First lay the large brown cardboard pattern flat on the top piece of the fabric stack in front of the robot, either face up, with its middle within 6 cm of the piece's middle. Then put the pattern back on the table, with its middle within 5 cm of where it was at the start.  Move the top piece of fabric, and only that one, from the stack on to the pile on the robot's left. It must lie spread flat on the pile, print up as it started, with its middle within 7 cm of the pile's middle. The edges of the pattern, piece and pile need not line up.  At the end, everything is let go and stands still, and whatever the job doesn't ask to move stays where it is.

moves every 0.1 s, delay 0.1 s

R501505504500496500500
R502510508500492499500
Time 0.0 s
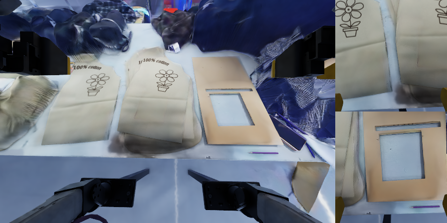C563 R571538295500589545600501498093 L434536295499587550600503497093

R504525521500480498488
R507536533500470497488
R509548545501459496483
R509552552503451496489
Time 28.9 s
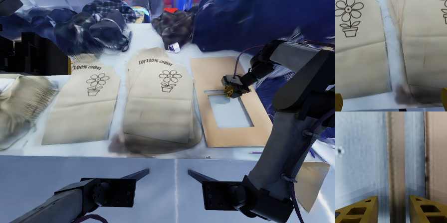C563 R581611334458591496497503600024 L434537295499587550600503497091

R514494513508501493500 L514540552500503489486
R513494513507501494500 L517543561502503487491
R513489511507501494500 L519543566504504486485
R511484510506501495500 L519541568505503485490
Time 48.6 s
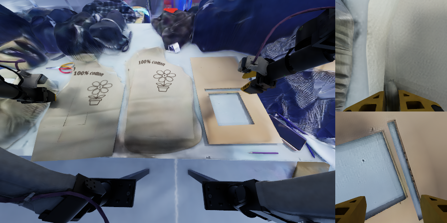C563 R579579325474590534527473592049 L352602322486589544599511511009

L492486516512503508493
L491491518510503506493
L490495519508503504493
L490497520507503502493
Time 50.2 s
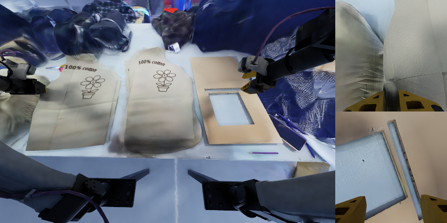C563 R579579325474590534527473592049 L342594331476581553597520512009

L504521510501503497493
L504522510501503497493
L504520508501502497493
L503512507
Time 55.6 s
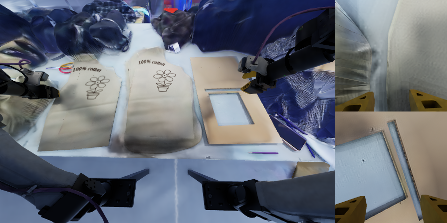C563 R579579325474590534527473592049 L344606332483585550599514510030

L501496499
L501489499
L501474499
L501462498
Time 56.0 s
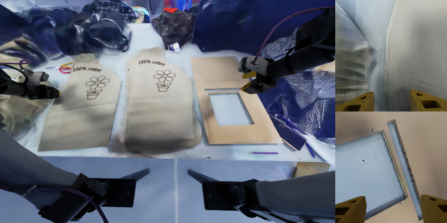C563 R579579325474590534527473592049 L345605332484586549599513510030

L504453494501500500505
L508448489501500500505
L520441476501500499515
L528429467503501500513
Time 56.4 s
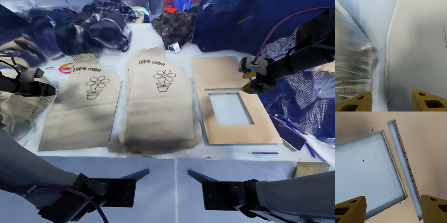C563 R579579325474590534527473592049 L347599330487588546599510510041

L533424463504501500516
L532429462505501500510
L525449469504501499509
L522469475502502497500
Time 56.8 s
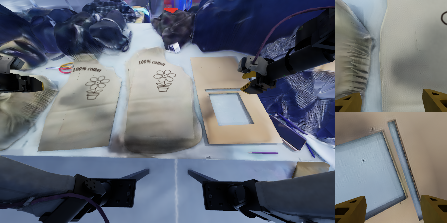C563 R579579325474590534527473592049 L354578320484586549599512510058

L516484485502502496500
L513490490502502497500
L510489492503502498500
L508486494504502499500
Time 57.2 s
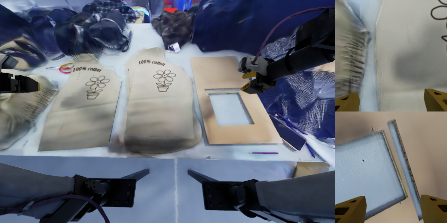C563 R579579325474590534527473592049 L357578318487587547599510510060

L507484495504501499500
L507484495504501500500
L506484496504501500500
L504487498503501500500
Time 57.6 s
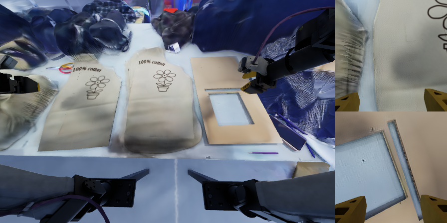C563 R579579325474590534527473592049 L358577317488587549599509509060

L501494500
hold
L500503500
L499502500
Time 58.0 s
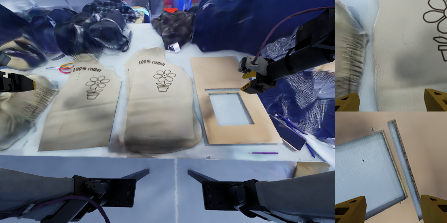C563 R579579325474590534527473592049 L358574316488585551599509509060

L499502500
L499502500
L499502501
L499502501
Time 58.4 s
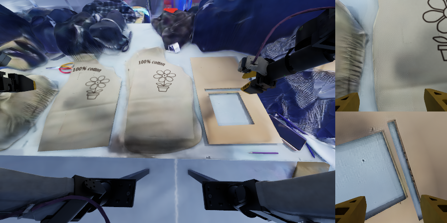C563 R579579325474590534527473592049 L359574316488585551599508509060

L499502501
L499502501
L499502500
L499502500
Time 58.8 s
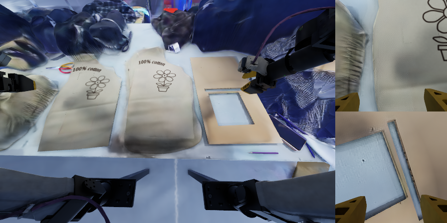C563 R579579325474590534527473592049 L359574316488585551599508509060

L499502501
L499502500
L499502500
L499502501
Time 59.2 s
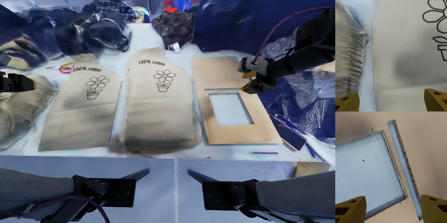C563 R579579325474590534527473592049 L359574316488585551599508509060

done
